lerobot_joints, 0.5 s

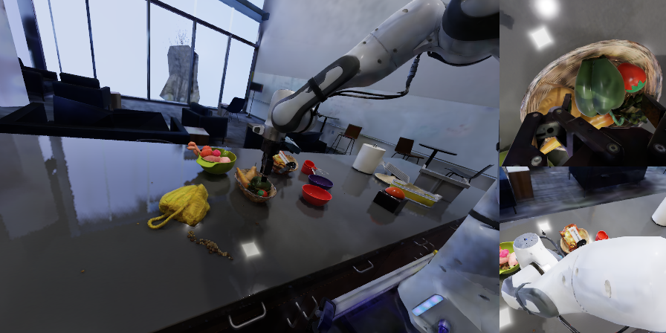R joints 10 24 9 -119 -4 142 -43, 546 189 97, -3 1 -100, -90 44 3, 83. Camera -10 592 425, 79 -47 -40, -41 -88 22
{"j1.pos": 9.8, "j2.pos": 24.1, "j3.pos": 9.1, "j4.pos": -119.1, "j5.pos": -4.3, "j6.pos": 142.0, "j7.pos": -42.6, "grip.pos": 99}

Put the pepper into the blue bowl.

{"j1.pos": 11.3, "j2.pos": 26.6, "j3.pos": 7.5, "j4.pos": -120.5, "j5.pos": -5.8, "j6.pos": 147.6, "j7.pos": -39.9, "grip.pos": 100}
